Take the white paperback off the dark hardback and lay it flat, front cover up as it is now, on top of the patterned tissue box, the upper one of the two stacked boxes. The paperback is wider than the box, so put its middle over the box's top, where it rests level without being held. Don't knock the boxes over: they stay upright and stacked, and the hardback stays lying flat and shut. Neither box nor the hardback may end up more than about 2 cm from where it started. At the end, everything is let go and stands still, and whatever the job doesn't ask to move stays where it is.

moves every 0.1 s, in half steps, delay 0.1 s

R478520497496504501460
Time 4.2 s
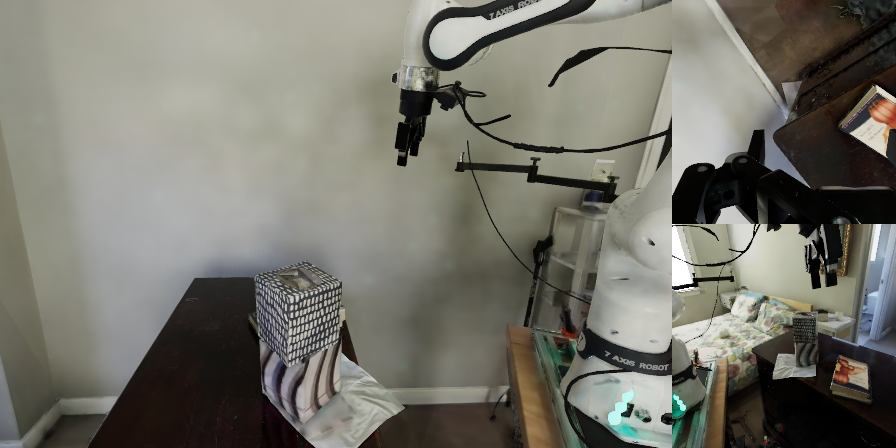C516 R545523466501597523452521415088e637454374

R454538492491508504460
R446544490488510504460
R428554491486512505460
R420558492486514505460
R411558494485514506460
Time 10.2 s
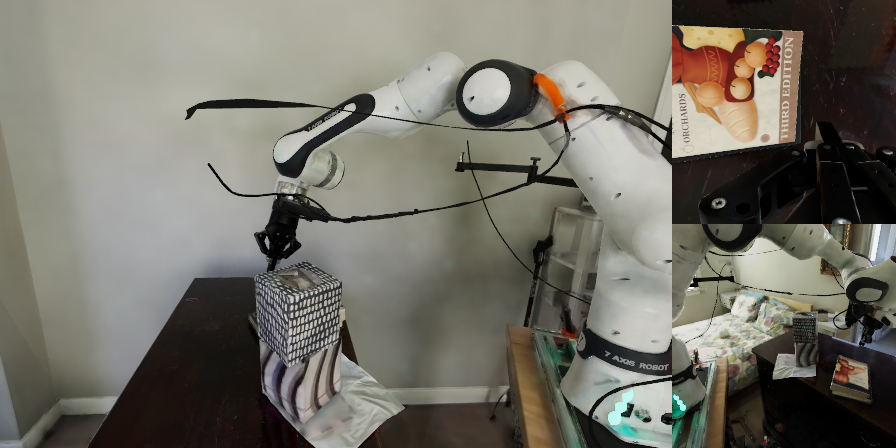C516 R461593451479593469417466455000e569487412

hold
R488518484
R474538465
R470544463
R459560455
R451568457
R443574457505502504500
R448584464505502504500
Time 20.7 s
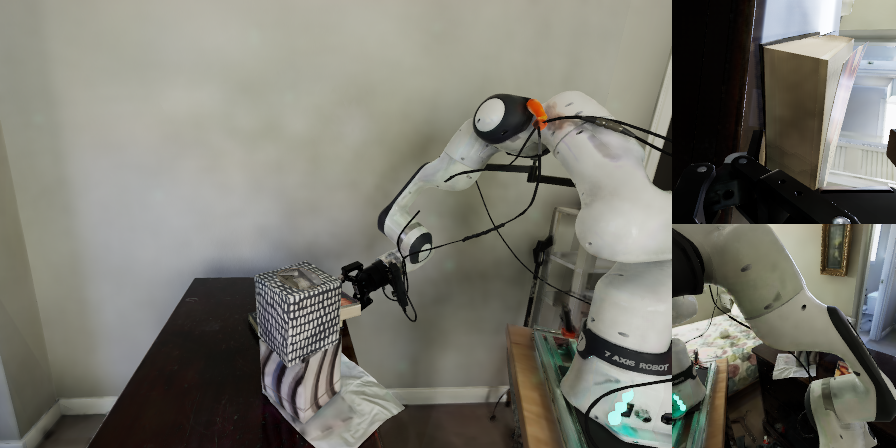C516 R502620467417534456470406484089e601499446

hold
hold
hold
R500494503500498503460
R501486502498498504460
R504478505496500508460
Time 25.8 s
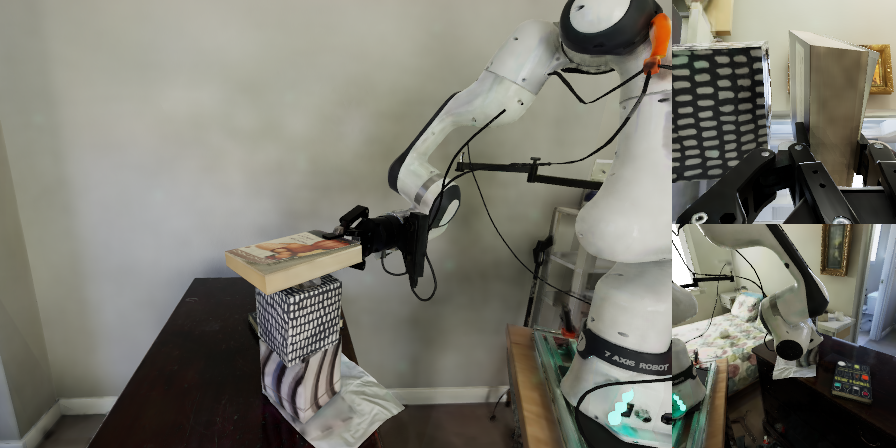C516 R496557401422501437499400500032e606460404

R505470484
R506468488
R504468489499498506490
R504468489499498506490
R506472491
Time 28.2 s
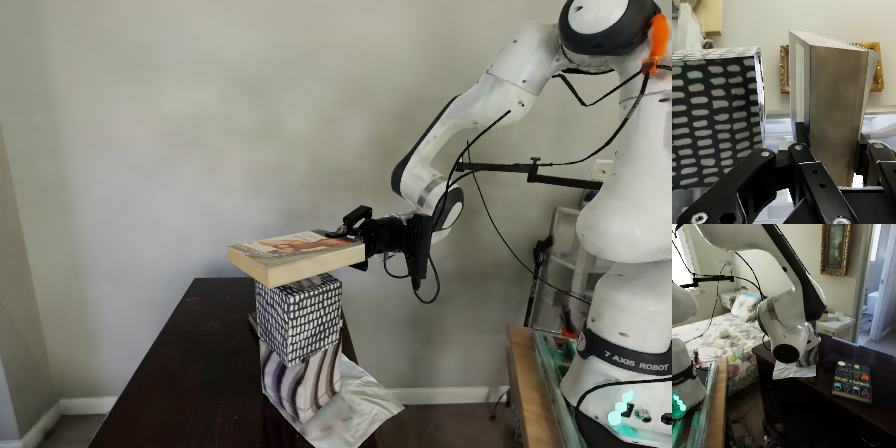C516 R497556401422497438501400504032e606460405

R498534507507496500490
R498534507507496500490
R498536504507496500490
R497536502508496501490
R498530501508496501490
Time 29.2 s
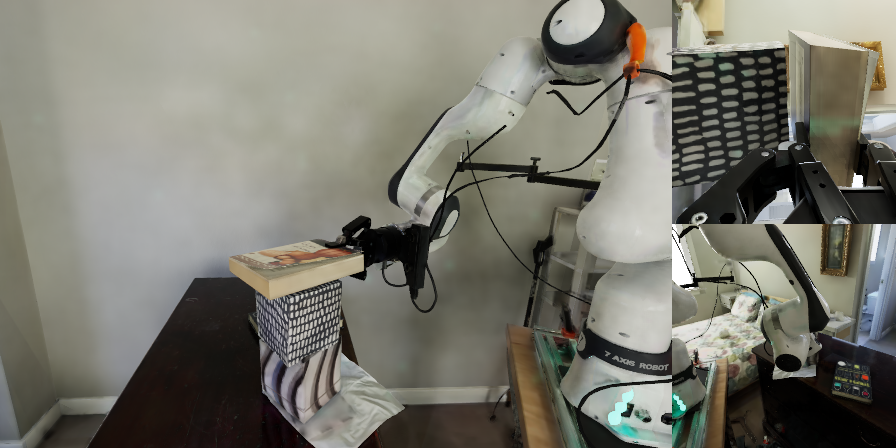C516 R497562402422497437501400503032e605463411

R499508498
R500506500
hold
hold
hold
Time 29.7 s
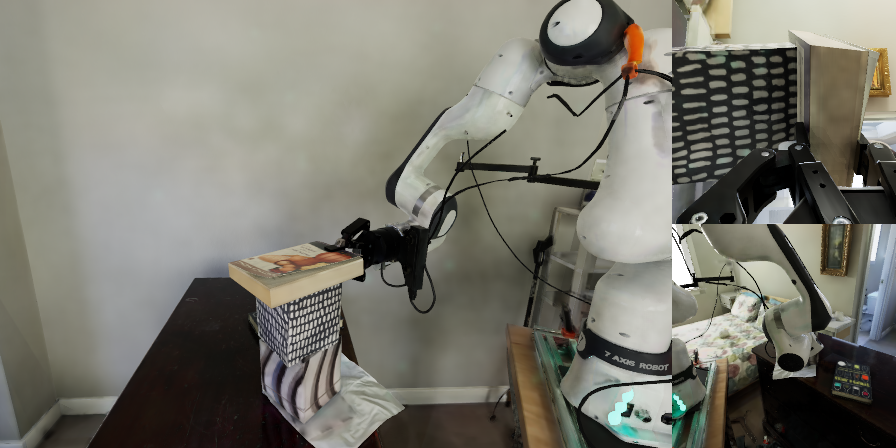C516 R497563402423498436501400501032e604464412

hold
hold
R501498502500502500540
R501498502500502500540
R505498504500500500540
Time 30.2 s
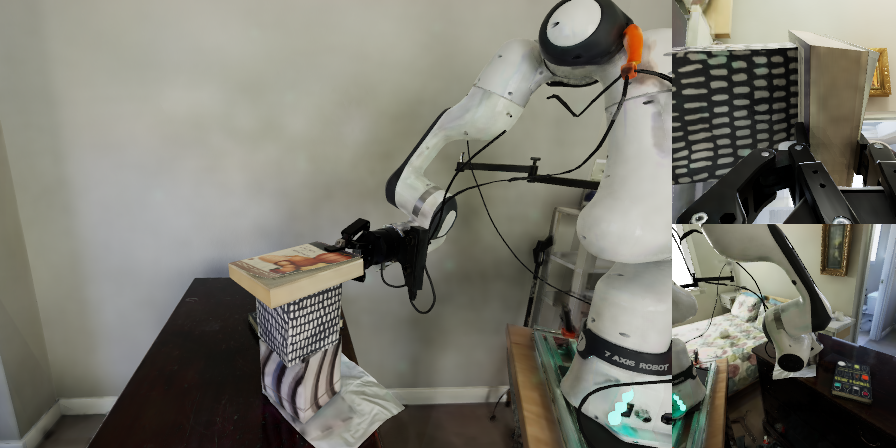C516 R497563402423498436502400501040e604464412

R509498506500500500540
R525496517500500500539
R540494527500500500530
R556492538499500498521
R561490542499502498512
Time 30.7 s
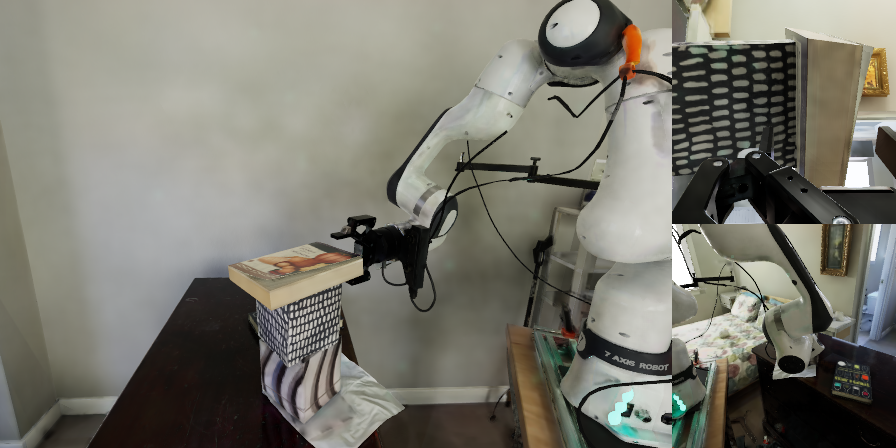C516 R499563406423498436502400501085e605464413

R560488538
R549488523
R542490513
R539490506
R537492503
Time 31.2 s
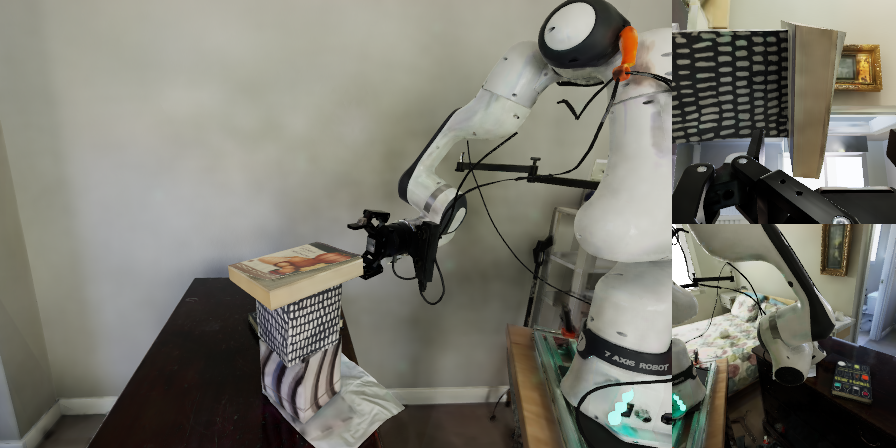C516 R506562413423497437504400500089e608464413

R537492503
R535492504
R535492504
R534492502
R530492500
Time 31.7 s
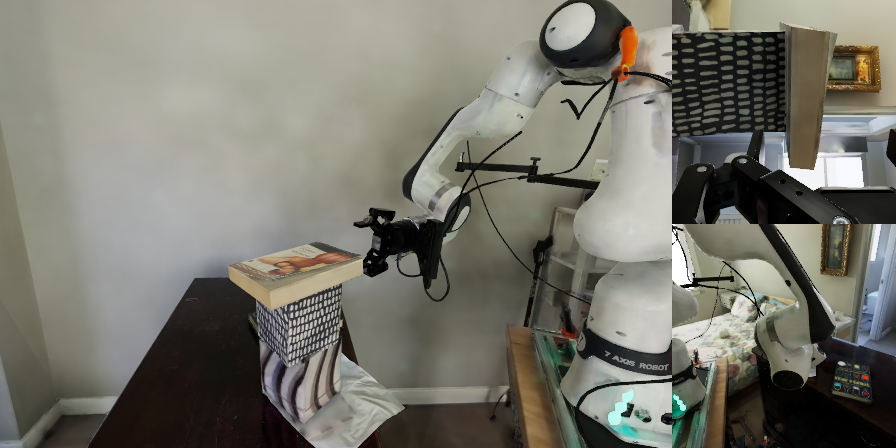C516 R509562415423497437504400500089e609463413

R525492497
R522492493
R520494490
R518494491
R518494491
R518494491
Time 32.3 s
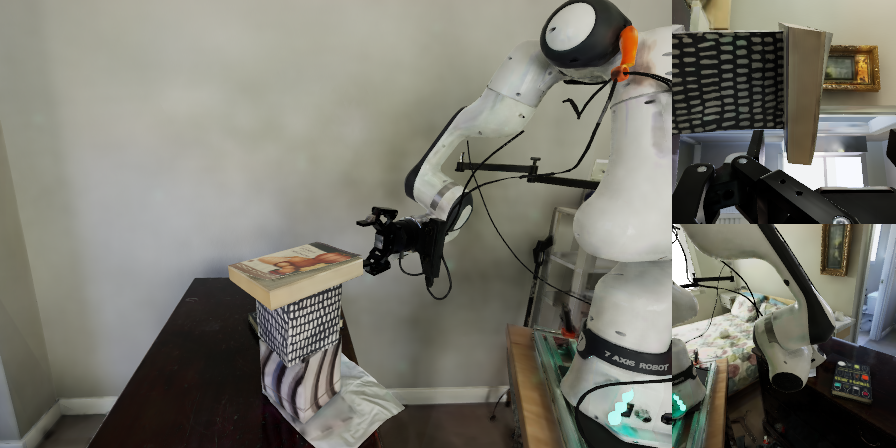C516 R510561416423497437503400500089e610463413

R517494493
R511496494
R506498495
hold
hold
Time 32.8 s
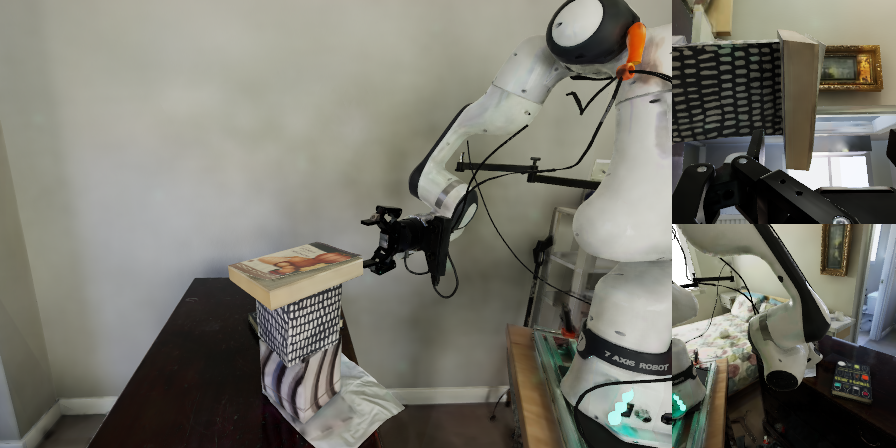C516 R513560415423498437501400501089e610462411

hold
R497502502
R497502502
R497502502
R497502502
R497502502
R497502502
R497502502
R497502502
R497502502
R497502502
R497500502
R497500502
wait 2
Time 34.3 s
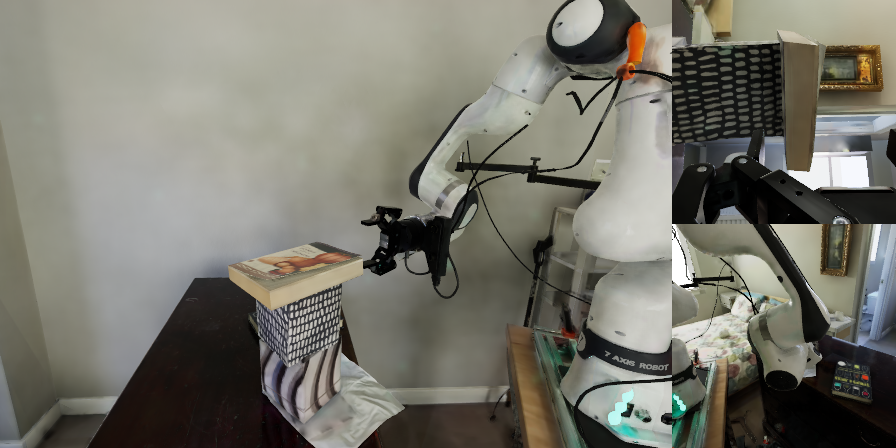C516 R513561415423498437501400501089e610462411

hold
hold
hold
hold
hold
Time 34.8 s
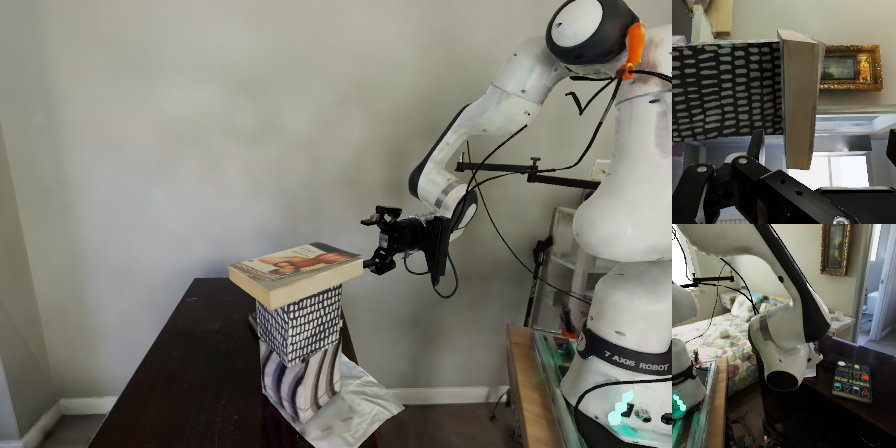C516 R512561415423498437501400501089e610462411

done
